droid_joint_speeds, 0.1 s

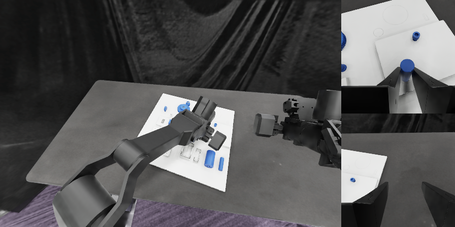R joints -4 87 65 -19 0 0, 437 -276 173, 75 -5 -66, -6 -100 0, 46. L joints -34 127 94 -18 0 0, 472 -66 49, 53 -35 -77, -56 -83 -1, 13. Camera 131 31 555, 63 7 -77, 10 -99 -1

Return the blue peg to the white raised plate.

[0.00, 0.00, 0.00, 0.00, 0.00, 0.00, 0.46, 0.01, -0.21, -0.83, 1.16, 0.00, 0.00, 1.00]
